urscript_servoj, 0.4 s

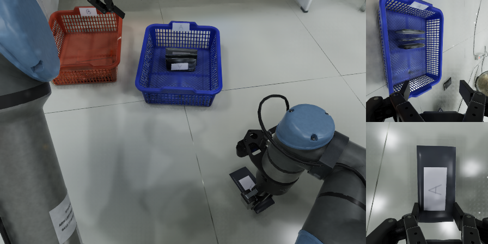R joints -38 -63 -151 -56 90 23, 245 -206 57, 0 0 -100, 48 -88 1, 53. L joints -79 -123 -62 -99 47 19, 718 123 276, -4 -71 -71, -4 -70 71, 78. Camera 0 -3 703, 60 -2 -80, -1 -100 2
servoj([-0.6629, -1.0975, -2.6397, -0.9749, 1.5737, 0.3937]) # right
rq_move(102) # right
servoj([-1.3833, -2.1456, -1.0823, -1.7241, 0.8160, 0.3244]) # left
rq_move(27) # left

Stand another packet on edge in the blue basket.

servoj([-0.6646, -1.0998, -2.6392, -0.9726, 1.5737, 0.3917]) # right
rq_move(221) # right
servoj([-1.4454, -2.2037, -1.0715, -1.6183, 0.8039, 0.2402]) # left
